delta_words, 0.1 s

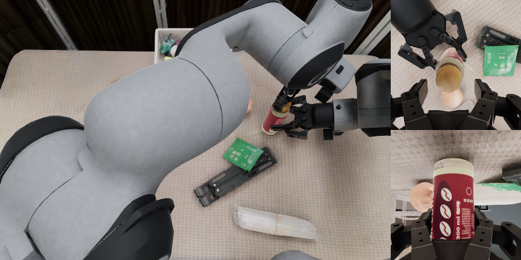R 238 766 340, -92 38 11, -12 -2 -99, 48. L 231 642 342, -1 100 -1, -64 -1 -77, 62. Camera 839, -1 93 37, 100 1 0

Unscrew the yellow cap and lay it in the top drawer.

R right 0 tipaway 0 close 40 L right 5 down 1 near 2 tipaway 0 open 1
